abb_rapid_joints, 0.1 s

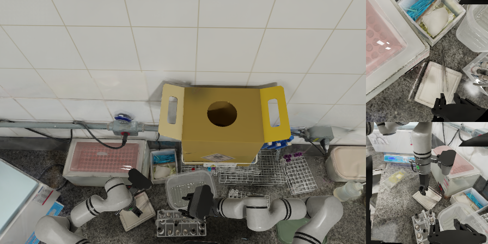R joints 69 72 -108 -122 -93 -73 201, 259 54 220, 17 62 -77, 97 -26 0, 39. L joints -41 -63 106 114 94 105 -202, 255 259 90, 0 0 -100, -60 -80 0, 26. Camera 71 39 1200, 48 3 -88, 4 -100 -1
T_ROB_R: MoveAbsJ [68.9,72.5,-108.0,-122.3,-93.2,-72.6,201.2], vmax, fine, tool0;
T_ROB_R: g_MoveTo 39.0;
T_ROB_L: MoveAbsJ [-41.0,-63.5,106.1,114.0,94.0,105.0,-201.7], vmax, fine, tool0;
T_ROB_L: g_MoveTo 26.3;

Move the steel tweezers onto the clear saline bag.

T_ROB_R: MoveAbsJ [68.9,72.5,-108.0,-122.3,-93.2,-72.6,201.3], vmax, fine, tool0;
T_ROB_R: g_MoveTo 40.4;
T_ROB_L: MoveAbsJ [-45.7,-69.9,111.9,106.2,100.1,102.9,-200.3], vmax, fine, tool0;
T_ROB_L: g_MoveTo 25.6;
